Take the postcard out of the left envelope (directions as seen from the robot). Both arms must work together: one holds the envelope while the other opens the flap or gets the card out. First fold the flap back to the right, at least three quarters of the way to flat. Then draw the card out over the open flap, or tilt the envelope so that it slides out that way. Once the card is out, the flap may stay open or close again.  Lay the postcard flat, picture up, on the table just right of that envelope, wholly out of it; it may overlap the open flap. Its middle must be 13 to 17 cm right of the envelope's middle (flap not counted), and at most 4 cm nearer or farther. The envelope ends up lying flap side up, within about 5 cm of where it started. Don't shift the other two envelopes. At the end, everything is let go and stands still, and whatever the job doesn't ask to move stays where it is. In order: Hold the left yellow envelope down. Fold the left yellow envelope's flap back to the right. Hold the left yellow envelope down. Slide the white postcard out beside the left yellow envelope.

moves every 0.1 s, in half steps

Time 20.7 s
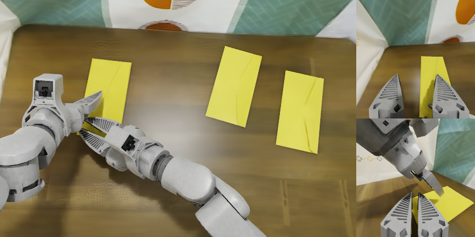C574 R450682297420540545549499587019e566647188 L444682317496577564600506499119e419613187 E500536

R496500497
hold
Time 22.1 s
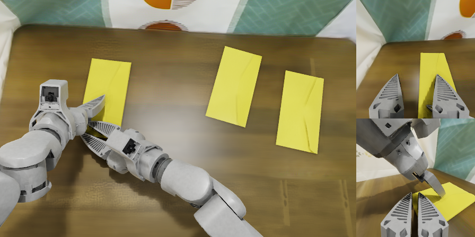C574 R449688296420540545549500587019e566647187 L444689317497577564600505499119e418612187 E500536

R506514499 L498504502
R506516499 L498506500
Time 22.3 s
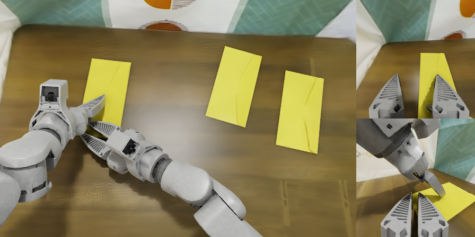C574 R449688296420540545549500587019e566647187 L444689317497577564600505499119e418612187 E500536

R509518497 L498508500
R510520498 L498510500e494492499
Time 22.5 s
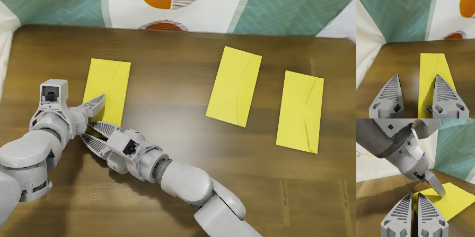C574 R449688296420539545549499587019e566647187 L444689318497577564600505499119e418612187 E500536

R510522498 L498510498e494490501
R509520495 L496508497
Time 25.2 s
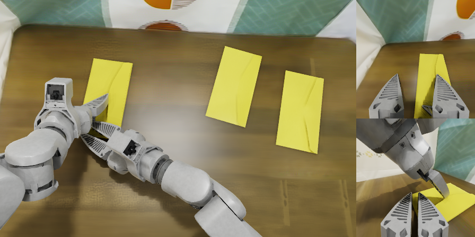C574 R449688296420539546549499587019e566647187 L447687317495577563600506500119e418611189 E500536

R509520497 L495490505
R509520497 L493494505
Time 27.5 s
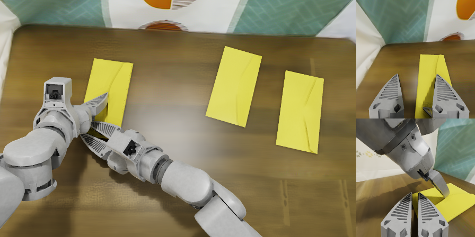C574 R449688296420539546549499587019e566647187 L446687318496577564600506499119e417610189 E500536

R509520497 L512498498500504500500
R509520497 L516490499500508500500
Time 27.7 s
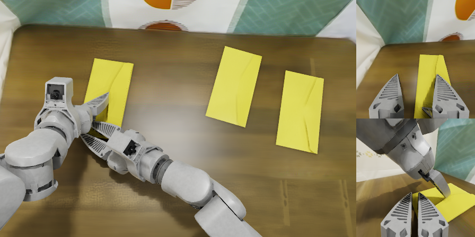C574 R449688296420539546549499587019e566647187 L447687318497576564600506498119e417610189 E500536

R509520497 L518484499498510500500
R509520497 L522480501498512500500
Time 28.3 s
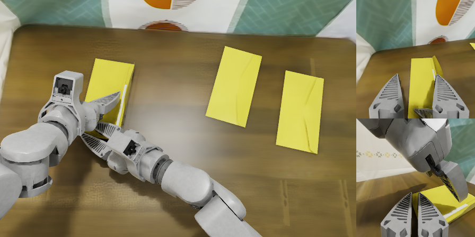C574 R449688296420539546549499587019e566647187 L457682319507577564598505483119e416605191 E500536

R509520497 L542498503500518502500e497476518
R509520497 L531494509502514500500
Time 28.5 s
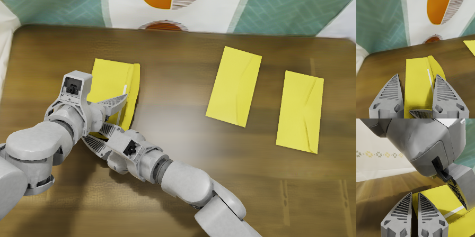C574 R449688296420539546549499587019e566647187 L460682319510577563597506478119e416603193 E500536

R509520497 L517498507500508500500
R509520497 L516508504500506500500
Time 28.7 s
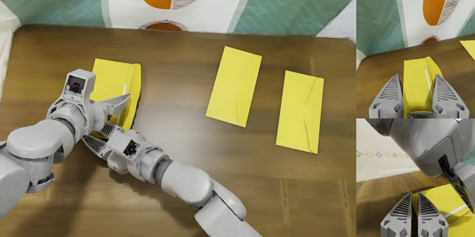C574 R449688296420539546549499587019e566647187 L463682320512577563597506475119e416602194 E500536

R509520497 L518514503500508500500
R509520497 L520516501500508500500
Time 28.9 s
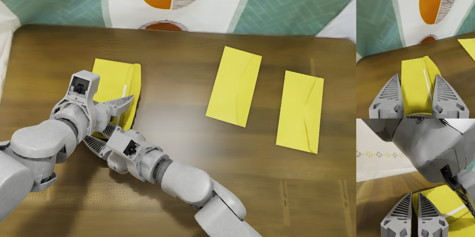C574 R449688296420539546549499587019e566647187 L465684320514577563596506472119e416602194 E500536

R509520497 L512510504
R509520497 L510510502500506500500
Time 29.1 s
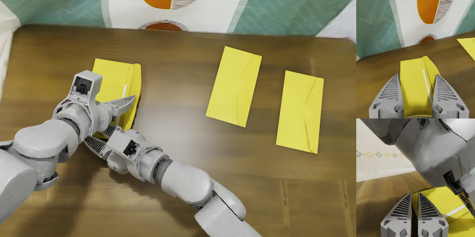C574 R449688296420539546549499587019e566647187 L466684320514577563595506471119e417602195 E500536

R509520497 L508512501500506500500
R509520497 L502510502500504500500
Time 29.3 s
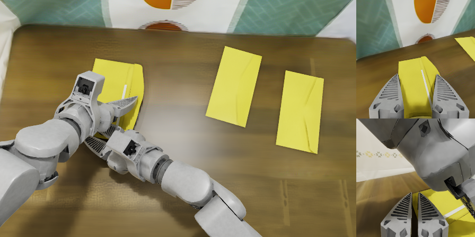C574 R449688296420539546549499587019e566647187 L467685320516577562595506468119e417602195 E500536

R509520497 L502512502498504500500
R509520497 L502512502500504500500
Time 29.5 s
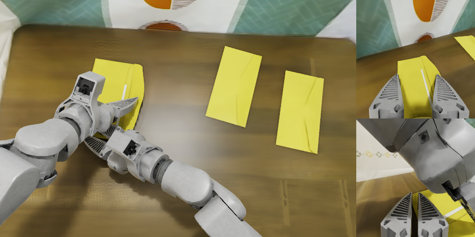C574 R449688296420539546549499587019e566647187 L467687320517577562594506467119e417602195 E500536

R509520497 L504510503500504500500
R509520497 L504508501
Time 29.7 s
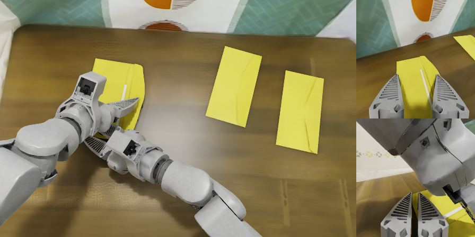C574 R449688296420539546549499587019e566647187 L468687320518577561594505465119e417602196 E500536

R509520497
R509520497
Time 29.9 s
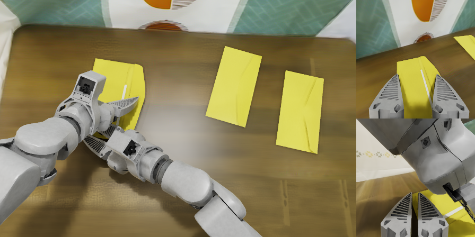C574 R449688296420539546549499587019e566647187 L468687321518577562594506465119e417601196 E500536

R509520497 L500504498
R509520497 L500504498
R509520497 L500504498
R509520497
R509520497
R509520497
R509520497
R509520497
R509520497
R509520497
R509520497
R506514499 L500486500
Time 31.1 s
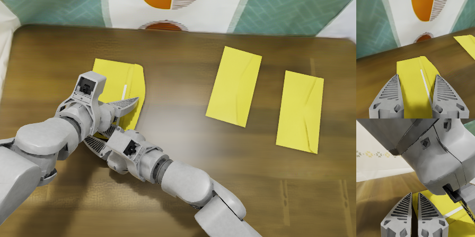C574 R449688296420539546549499587019e566647187 L468687320518577561594506465119e417601196 E500536

R504506501 L500472500
R504490501 L494476513502490498460
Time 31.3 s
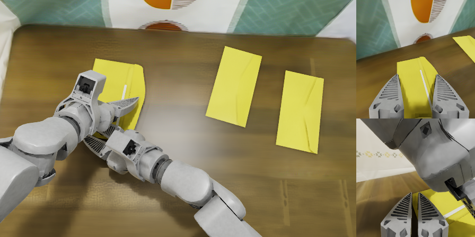C574 R449688296420540545549500587019e566647187 L467684321517577562594506466109e417601196 E500536

R504474501 L485490528507480495460
R513480510499494494482 L483506542505476493460
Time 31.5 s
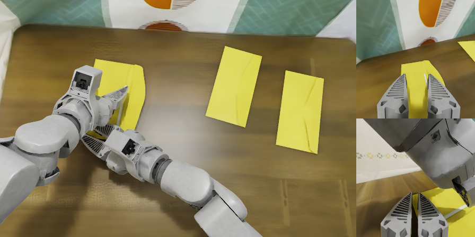C574 R449686295420541544548501588011e566647188 L465684324513575565596506474070e418603196 E500536

R520492517496488487482 L477510555505476493460
R539498536495486483500 L476504565505476493461
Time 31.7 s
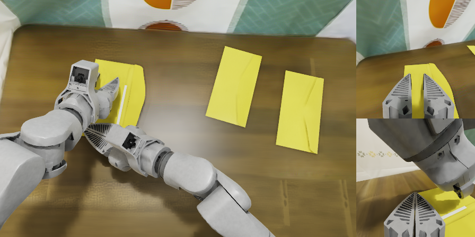C574 R451686296420546538543500590000e567646193 L462685330509574567598504482034e421605198 E500536

R551496546497486483500 L473502569507476493486
R562498554497488483500 L477498557509476493500
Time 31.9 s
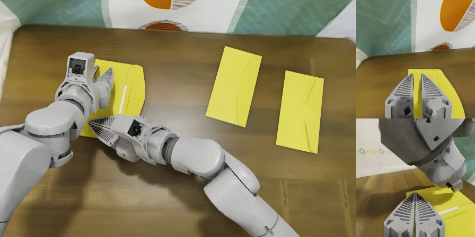C574 R456686299421551533538500593000e569644200 L459685336505572570600502491025e424607201 E500536

R561498550497490483500 L486500538507478495500
R546496542498494490500 L495506519503484496500
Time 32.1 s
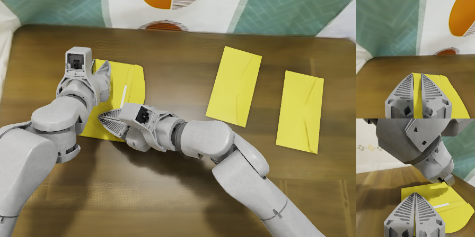C574 R461686303422555529535499594000e571641207 L457685340500570571600502498025e426609202 E500536

R537498534497494491500 L505510507501494496500
R532500527498492490500 L504510503
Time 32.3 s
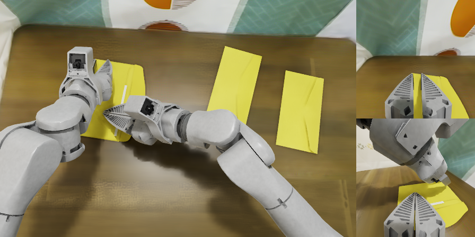C574 R464686306423558526532499595000e572639211 L458686340500570572600501500025e427610202 E500536

R530498527498492490500 L500512502e507512497
R525500522499494494500 L498512502e506512499
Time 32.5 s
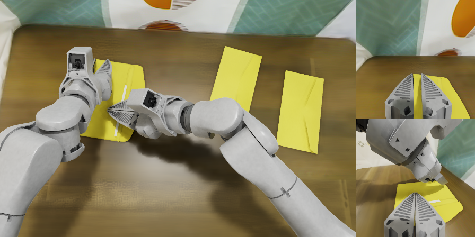C574 R466686308424561524529499596000e573637215 L458687341500569572600500500025e427611202 E500536

R518500517 L503512496
R513500510499496494500 L500510498
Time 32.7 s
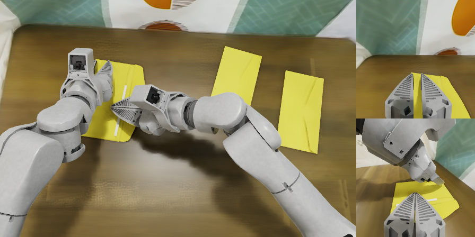C574 R467686309425562522528499596000e573636217 L458688340500570572600500500025e428611202 E500536

R511500508497492491500 L498508498
R514500514497494491500 L498508498
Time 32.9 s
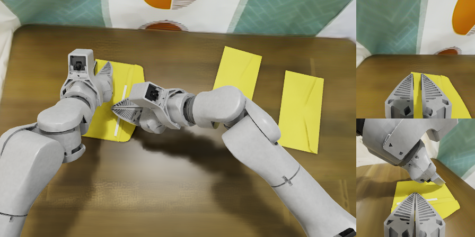C574 R468686309426564519525500597000e573634219 L458688340500570572600500500025e428611202 E500536

R516500517497494491500 L500508500
R510498512499496494500 L500504502
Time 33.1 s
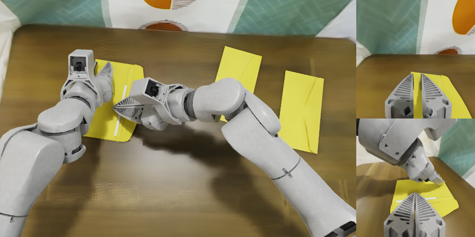C574 R469686309427566517523501597000e572631222 L458689340500570572600500500025e428612202 E500536

R506500511 L498508498
R503510505 L499510496
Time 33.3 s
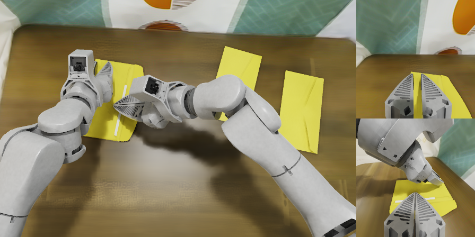C574 R470686310427567517523500597000e572631222 L458689340500569572600500500025e428612202 E500536

R504512503 L501512494
R504506503 L501510494
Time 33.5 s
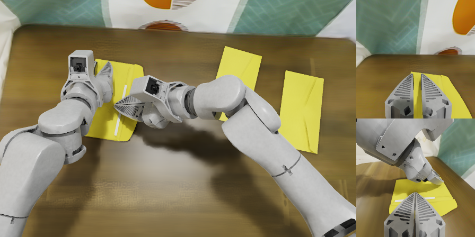C574 R470686310427567517523500597000e572631222 L458689340500569572600500500025e428612202 E500536

R504504503 L501510494
R503504505 L501510494
R503504505 L501510494
R504504503 L501510494
R504504503 L501510494
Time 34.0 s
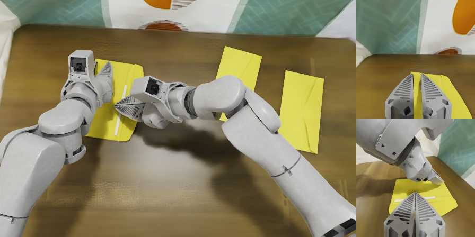C574 R470687310427567517523500597000e572631222 L458689340500569572600500500025e428612202 E500536

L501510494
L501510494
L501510494
L501510494
L501510494
L501510494
L501510494
R500506502 L501510494
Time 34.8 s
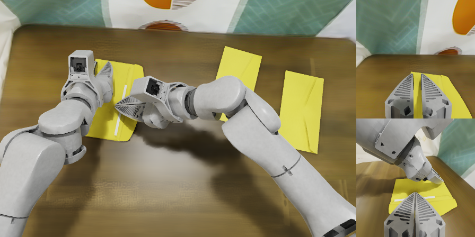C574 R470687310428567517523500597000e572631222 L458689340500569572600500500025e428612202 E500536

R500510502 L501510494
R500514500 L501510494
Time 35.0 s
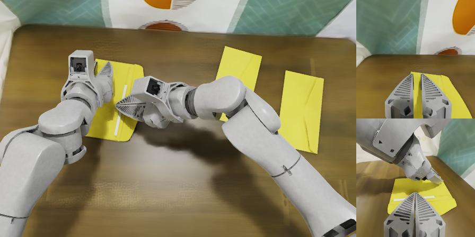C574 R470688311428567517523500597000e572631222 L458689340500569572600500500025e428612202 E500536

R498514498 L501510494
R500514498 L501510494
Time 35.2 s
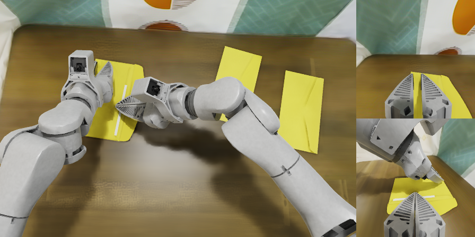C574 R470689311427567517523500597000e572631222 L458689340500569572600500500025e428612202 E500536

R503514496 L501510494
R505512497 L501510494
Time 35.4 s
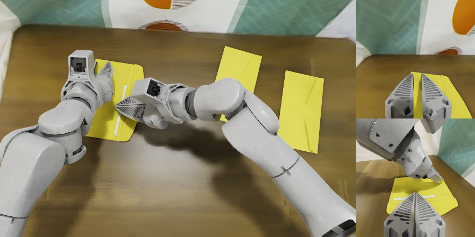C574 R470689311427566517523499597000e572631222 L458689340500569572600500500025e428612202 E500536

R509512497 L501510494
R515512496 L501510494
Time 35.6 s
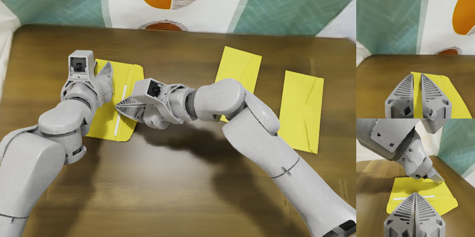C574 R470689311427566518522499597000e573632221 L458689340500569572600500500025e428612202 E500536

R521510495 L501510496
R525512494 L501510496
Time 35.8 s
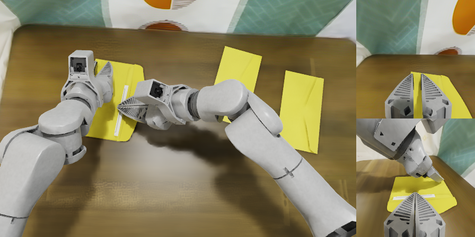C574 R472689310427566518522498597000e574632221 L458689340500569572600500500025e428612202 E500536

R529512494 L499510494
R521500495 L499510494
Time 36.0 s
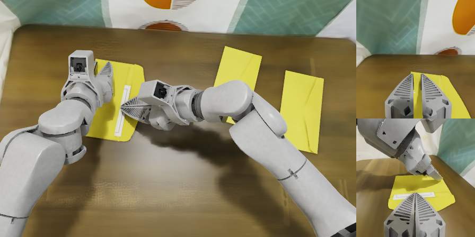C574 R474689310427566518522499597000e576633221 L458689340500569572600500500025e428612202 E500536

R510490498 L501510494
R490490500 L501510496
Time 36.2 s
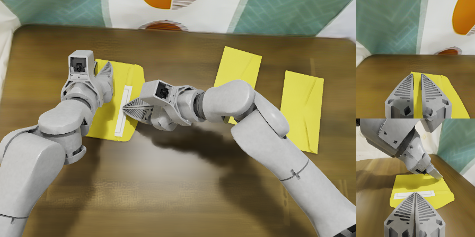C574 R475689309428567517523499597000e576633221 L458689340500569572600500500025e428612201 E500536

R475488504 L501510496
R477496505 L499510494
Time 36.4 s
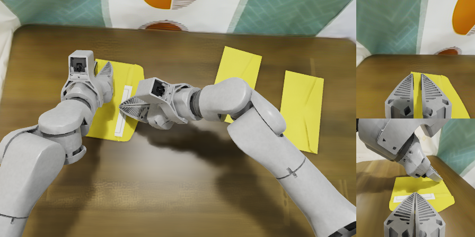C574 R472688310427567517523500597000e574632221 L458689340500569572600500500025e428612201 E500536

R484506501 L499510494
R492512501 L501510496
